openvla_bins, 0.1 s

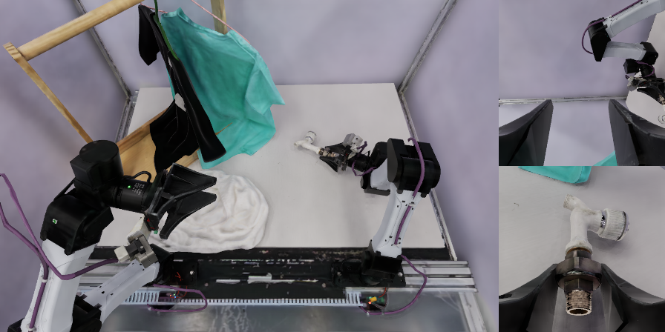R 272 -47 1075, -85 -40 35, 50 -83 25, 40. L -75 48 551, 98 19 -4, -8 56 82, 56. Camera 970, -4 -49 -87

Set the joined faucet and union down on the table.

128 129 128 127 128 128 93 128 128 128 128 128 128 165
